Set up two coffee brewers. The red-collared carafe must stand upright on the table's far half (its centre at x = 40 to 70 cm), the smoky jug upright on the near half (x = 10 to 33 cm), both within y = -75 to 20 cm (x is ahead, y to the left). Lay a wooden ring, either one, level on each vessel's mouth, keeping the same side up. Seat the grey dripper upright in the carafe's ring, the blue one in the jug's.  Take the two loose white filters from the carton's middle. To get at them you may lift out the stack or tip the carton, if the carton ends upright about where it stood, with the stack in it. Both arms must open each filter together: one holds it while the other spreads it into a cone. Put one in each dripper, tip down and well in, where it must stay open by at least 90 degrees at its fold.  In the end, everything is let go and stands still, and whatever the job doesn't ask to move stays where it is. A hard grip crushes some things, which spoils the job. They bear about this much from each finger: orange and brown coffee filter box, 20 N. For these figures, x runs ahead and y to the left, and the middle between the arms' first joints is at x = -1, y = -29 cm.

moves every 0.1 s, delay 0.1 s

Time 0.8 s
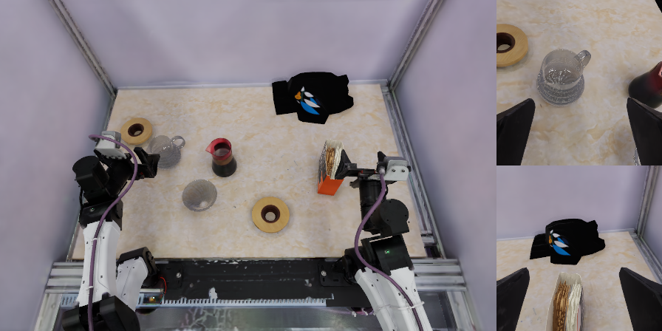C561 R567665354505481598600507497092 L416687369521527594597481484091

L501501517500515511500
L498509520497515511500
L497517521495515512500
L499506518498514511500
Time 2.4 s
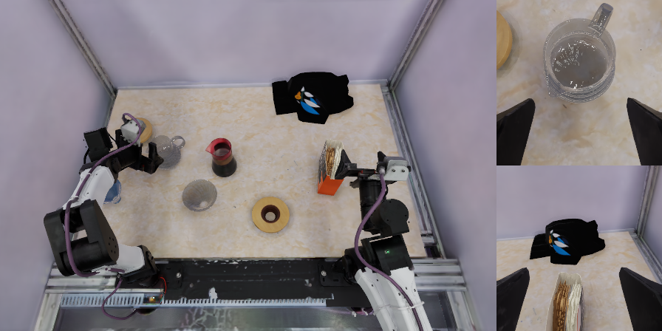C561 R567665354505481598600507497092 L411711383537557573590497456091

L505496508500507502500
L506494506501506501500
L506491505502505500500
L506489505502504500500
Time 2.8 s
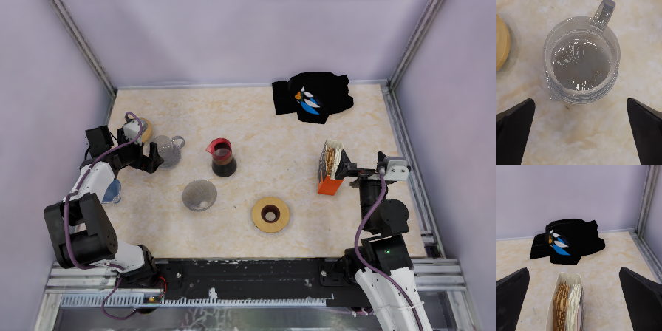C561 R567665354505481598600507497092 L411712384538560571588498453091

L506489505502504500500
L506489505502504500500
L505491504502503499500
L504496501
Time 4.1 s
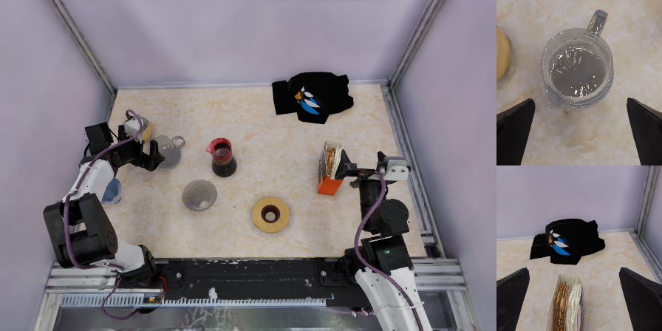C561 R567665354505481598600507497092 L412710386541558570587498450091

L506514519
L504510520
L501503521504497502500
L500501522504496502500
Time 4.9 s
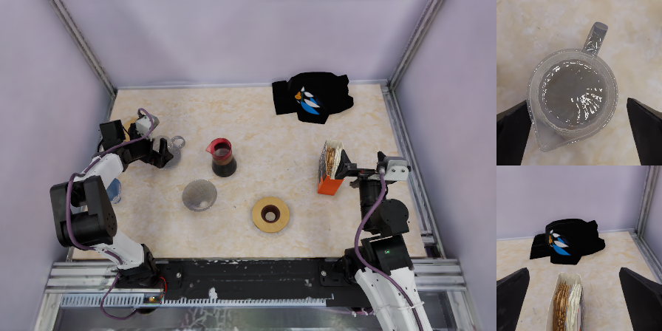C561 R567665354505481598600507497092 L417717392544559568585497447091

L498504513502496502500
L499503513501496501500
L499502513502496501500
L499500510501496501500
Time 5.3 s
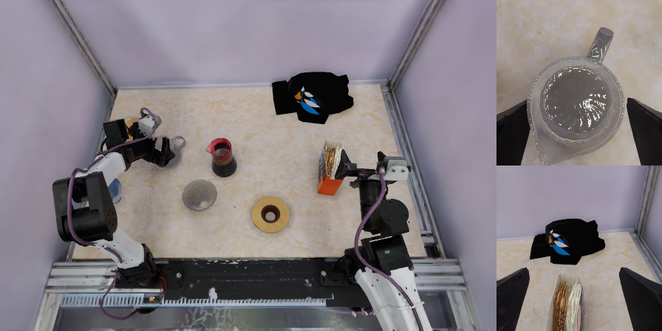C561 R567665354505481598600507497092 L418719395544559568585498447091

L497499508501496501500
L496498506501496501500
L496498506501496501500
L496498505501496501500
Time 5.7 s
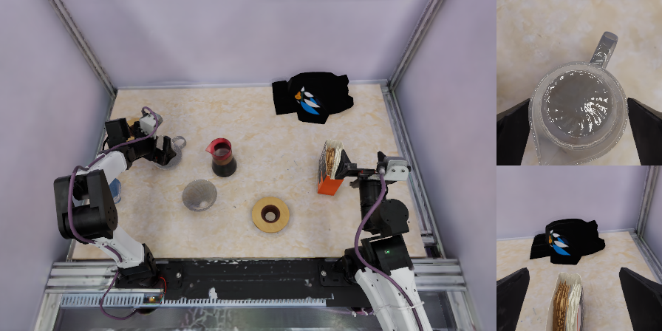C561 R567665354505481598600507497092 L419720396544559568585498447091

L496498505501496501500
L496498505502497501500
L497498504502498501500
L498499503
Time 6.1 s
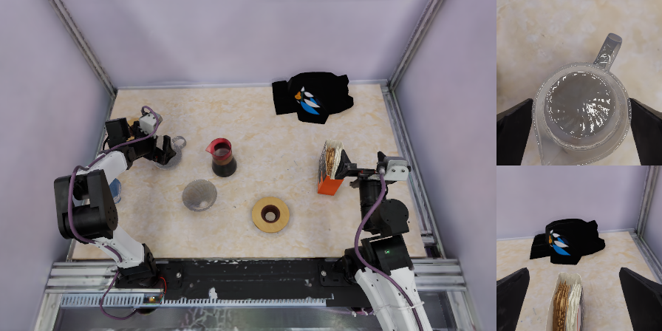C561 R567665354505481598600507497092 L418719396542559569586498449091

hold
hold
hold
hold
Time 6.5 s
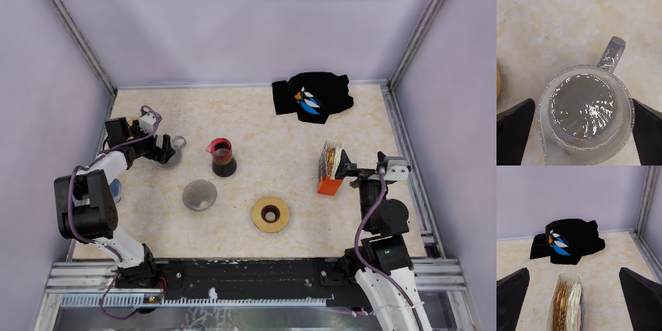C561 R567665354505481598600507497092 L418719397541558570587499450091

L500501499499500500460
L500501499499500500460
L500501498499500500460
L500502498499500500460
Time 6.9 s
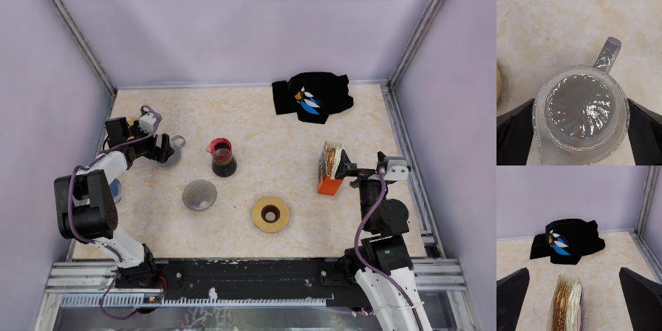C561 R567665354505481598600507497092 L418719397541558571587499450083

L500502498499500500460
L500502498
L500501498
L500497498
L500492498
L500484491499498500490
L499477483500495500490
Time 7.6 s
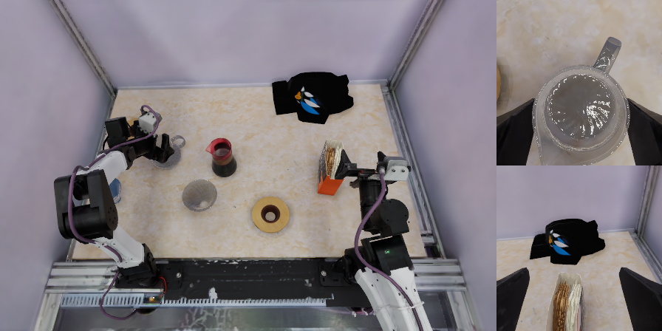C561 R567665354505481598600507497092 L418719397541558570587499450083

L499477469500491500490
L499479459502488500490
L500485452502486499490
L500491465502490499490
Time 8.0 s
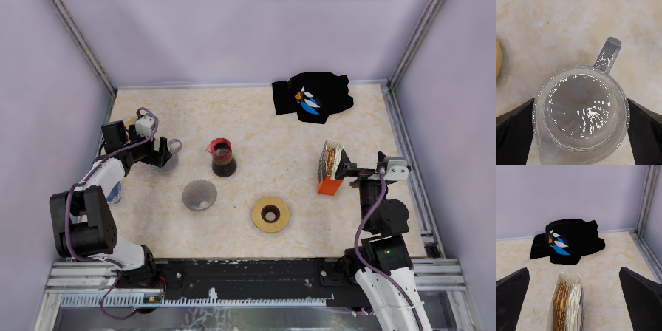C561 R567665354505481598600507497092 L417715388534560572591499458083

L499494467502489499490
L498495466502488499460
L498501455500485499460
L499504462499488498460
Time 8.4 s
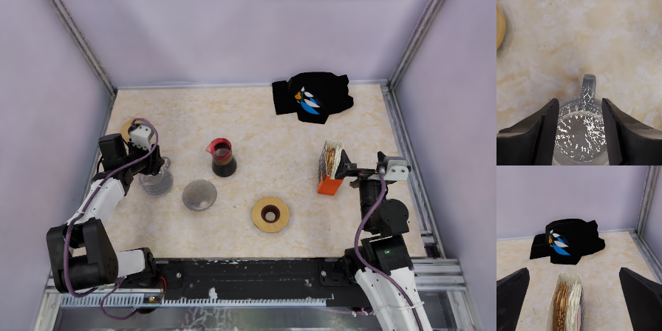C561 R567665354505481598600507497092 L417711378526557578594501467039

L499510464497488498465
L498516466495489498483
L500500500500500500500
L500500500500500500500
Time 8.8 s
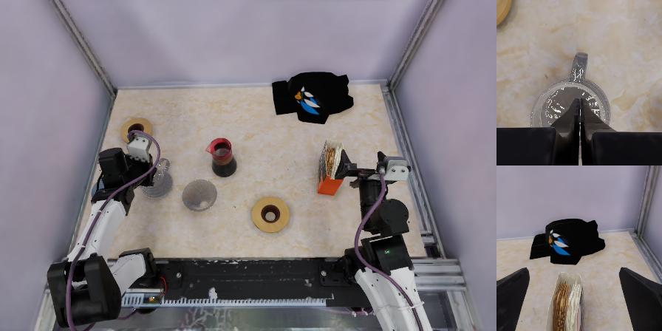C561 R567665354505481598600507497092 L417710369519556581597502476000

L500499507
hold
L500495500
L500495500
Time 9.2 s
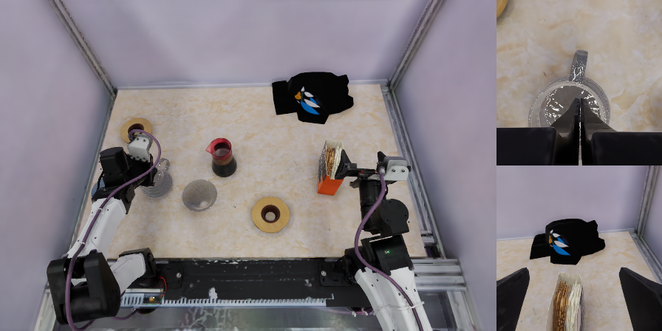C561 R567665354505481598600507497092 L417712370519558579597500476000

L496484494503499500540
L491473488502498500540
L490471478501491500540
L491472472499484499540
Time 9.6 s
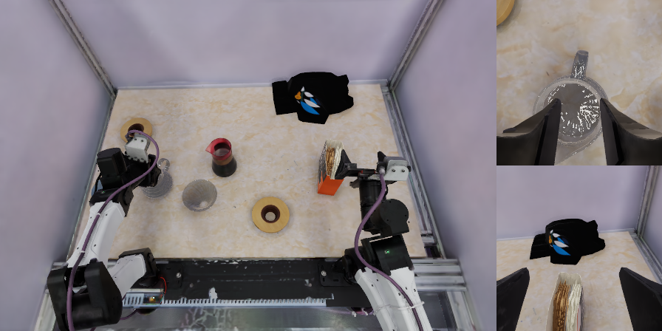C561 R567665354505481598600507497092 L416707368517555582598502478040

L495491472498483499540
L495507476495483498536
L494519483494485498514
L493527485492487498508
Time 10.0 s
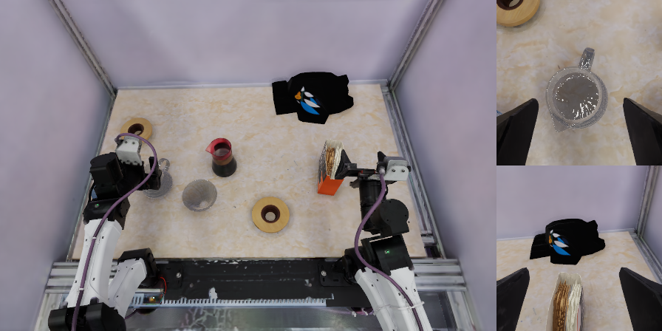C561 R567665354505481598600507497092 L415699362507550586599503490087

L495527486493489498500
L495522487495490498500
L496518489497491498500
L496517490497492499500
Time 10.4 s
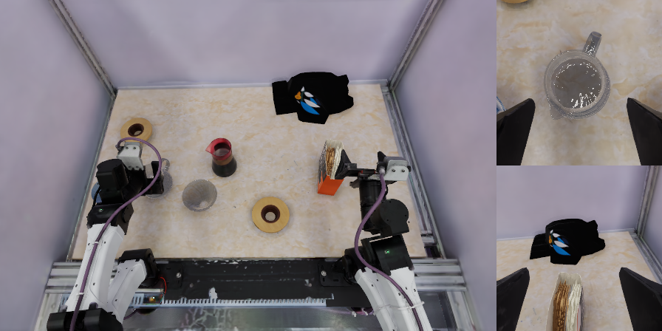C561 R567665354505481598600507497092 L414704359501554584600502498091

L497518491496493499500
L497515493496494499500
L497513494497495499500
L497511495497496499500
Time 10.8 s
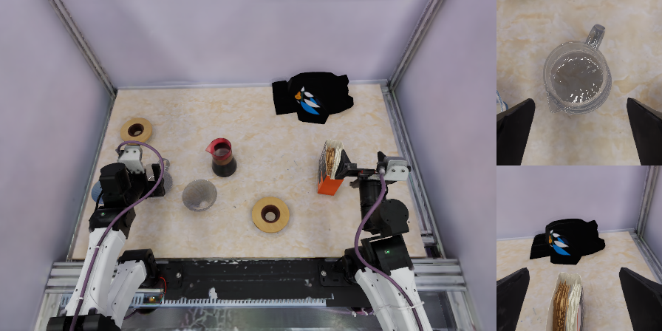C561 R567665354505481598600507497092 L414706358498554584600501502091

L498511495497497499500
L499511496497498499500
L499511496497498499500
L499509497497498500500
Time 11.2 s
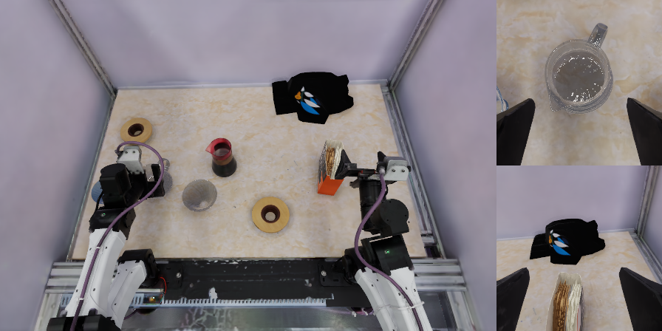C561 R567665354505481598600507497092 L413707357496555584600501504091

L500506498
L500503499
hold
hold
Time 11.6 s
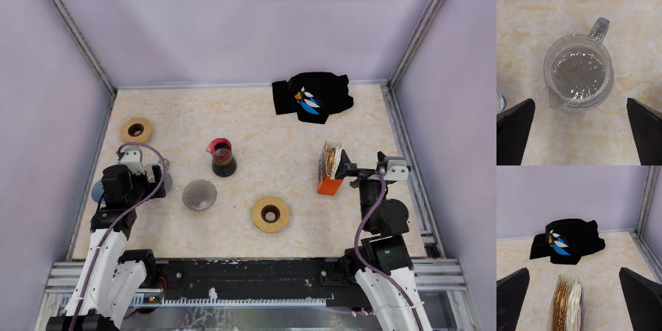C561 R567665354505481598600507497092 L413708357495556583600501505091

hold
hold
L498509509
L496516517
L496514518
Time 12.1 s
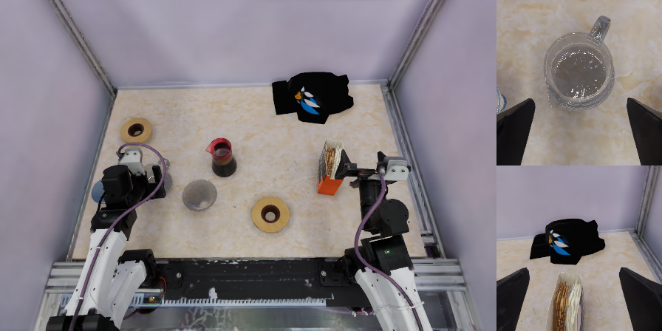C561 R567665354505481598600507497092 L413709357495557582600501505091

L497511522
L496501524506501500500
L497495526509501500500
L497494522508501500500
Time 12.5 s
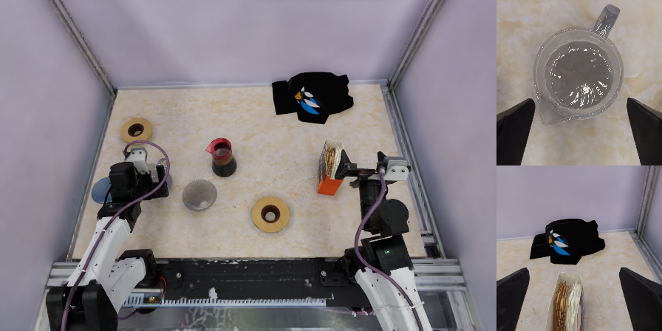C561 R567665354505481598600507497092 L412717360495562579600501506091

L499495519507502500500
L499494517506502500500
L499496516506502500500
L499497515505502501500
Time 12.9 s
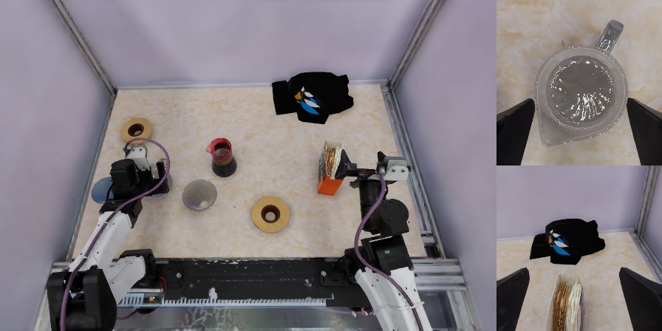C561 R567665354505481598600507497092 L412719364494560580600501507091

L500497516505502501500
L500497516505502501500
L500496513505502501500
L499493511505502501500
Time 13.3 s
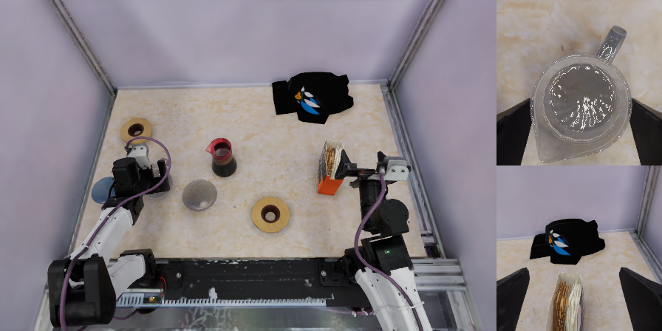C561 R567665354505481598600507497092 L412720366494560580600500507091

L499492509505501501500
L500493507504501500500
L500494506503502500500
L499494506503502501500
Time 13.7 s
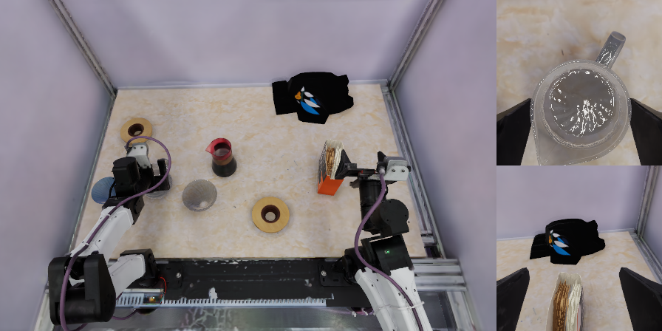C561 R567665354505481598600507497092 L412720367494559581600500507091

L500495505503502501500
L500495505
L500496503
L500498502
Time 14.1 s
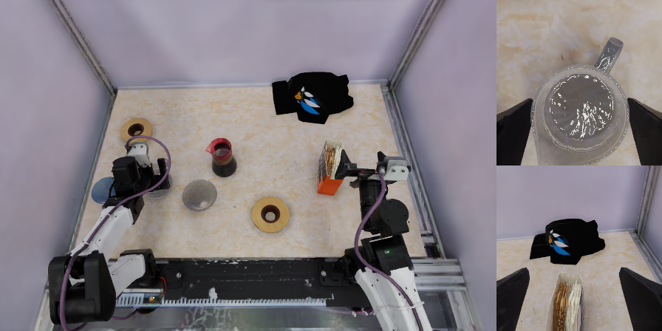C561 R567665354505481598600507497092 L412719369495557582600501505091

hold
hold
hold
hold
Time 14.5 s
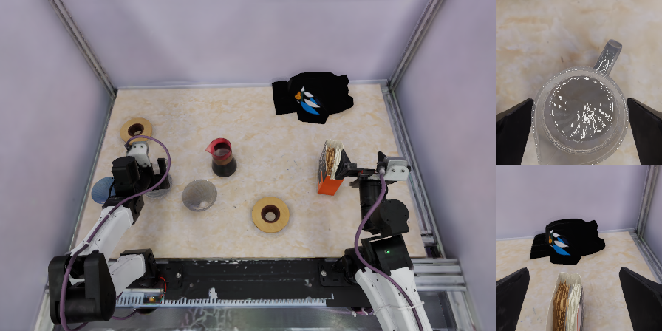C561 R567665354505481598600507497092 L412719369496556583600501505091

L500499500500499500460
L499499500500499500460
L500499500500499499460
L500499500500500499460
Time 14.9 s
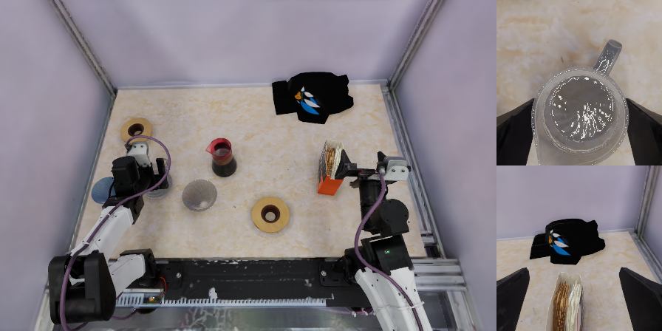C561 R567665354505481598600507497092 L412719369496556583600501505082

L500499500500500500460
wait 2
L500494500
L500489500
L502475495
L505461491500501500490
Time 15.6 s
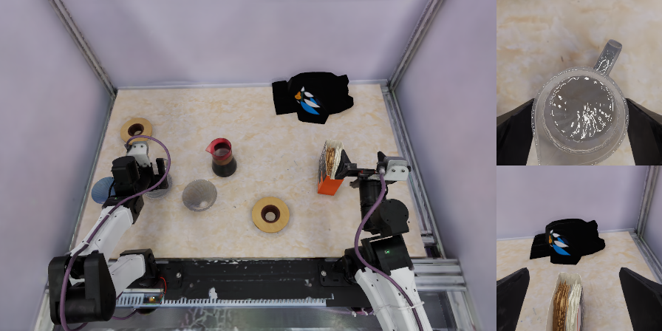C561 R567665354505481598600507497092 L412719368496557582600501505082

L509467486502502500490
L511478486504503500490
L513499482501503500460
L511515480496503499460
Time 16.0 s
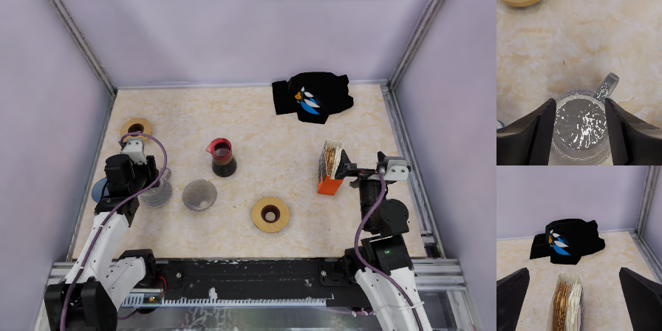C561 R567665354505481598600507497092 L413708366497552585600501503044

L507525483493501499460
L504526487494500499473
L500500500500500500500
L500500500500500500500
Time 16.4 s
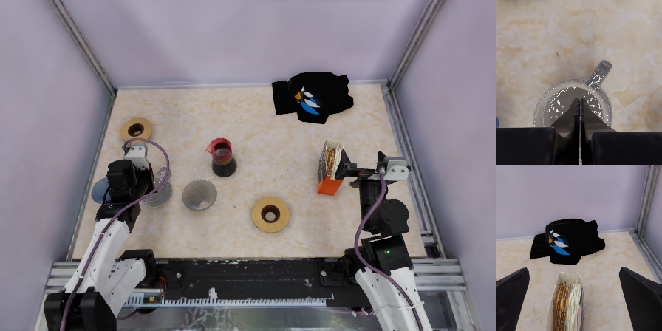C561 R567665354505481598600507497092 L415711363498554584600501501000

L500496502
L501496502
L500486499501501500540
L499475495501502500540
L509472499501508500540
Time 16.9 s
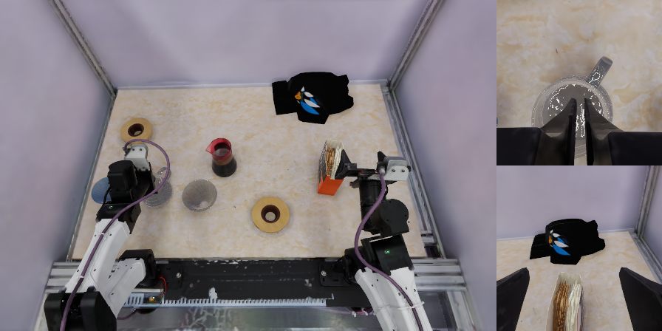C561 R567665354505481598600507497092 L415711362498555584600501501023

L520473504502515500540
L533485508500522500540
L540492510498526500536
L546493512499529500514
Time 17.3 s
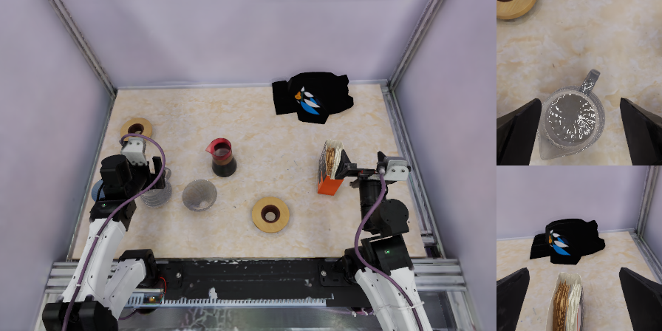C561 R567665354505481598600507497092 L418702364507551586600501491081

L547492514500529499508
L547491514502529499500
L547487516504530499500
L548487518506530498500
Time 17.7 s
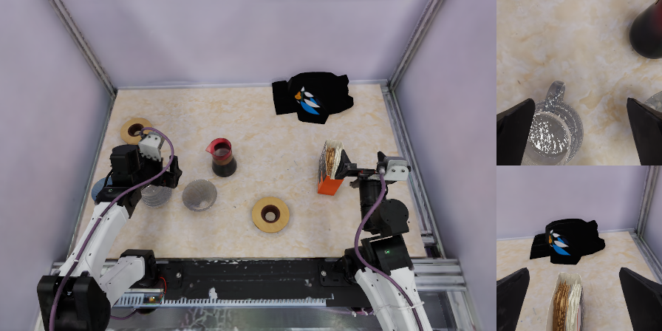C561 R567665354505481598600507497092 L430704368528556578594498467091

L548489518506530498500
L549493517506530498500
L549495517506531498500
L547495516507529498500
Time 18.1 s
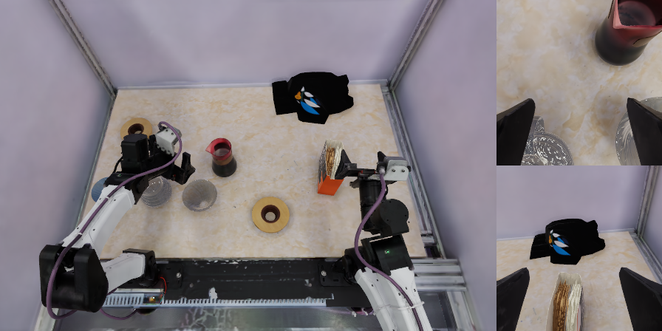C561 R567665354505481598600507497092 L442705372548556568583497444091

L542496514507527497500
L536495511506523497500
L527492508506517497500
L524491506506515498500
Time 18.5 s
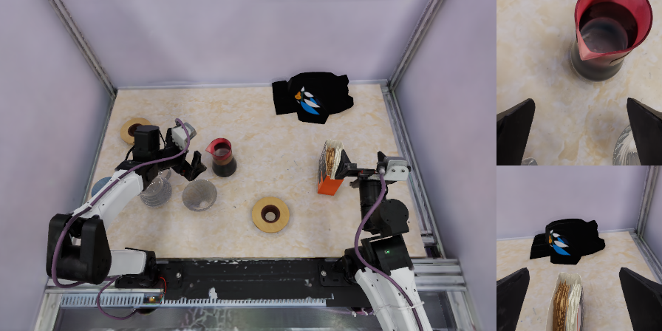C561 R567665354505481598600507497092 L452708377562554556569496428091

L522492504505514498500
L522493504504513498500
L521495504503512498500
L519496503503511498500
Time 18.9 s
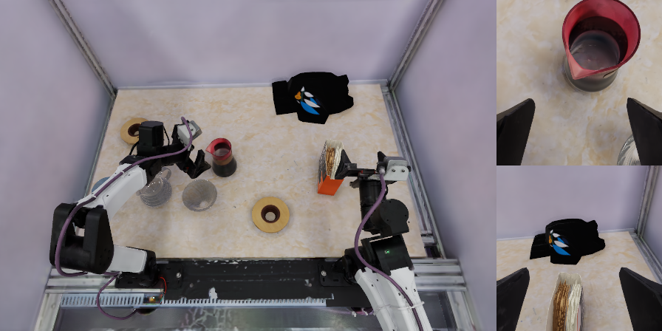C561 R567665354505481598600507497092 L455707379567553552562498422091

L519495503503511498500
L519495503503511498500
L518494502503510498500
L515494500503509498500
